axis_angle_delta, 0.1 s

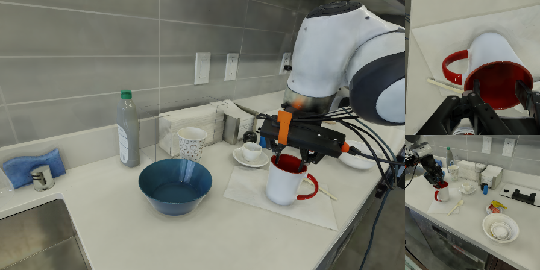R 420 23 110, 11 -29 -95, 93 35 0, 52. Camera 220 506 393, 67 -61 -43, -64 -76 8

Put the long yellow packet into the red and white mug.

position: 0.0 -0.4 2.1; rotation: -0.26 0.94 -0.23 0.2; gripper: 5.2
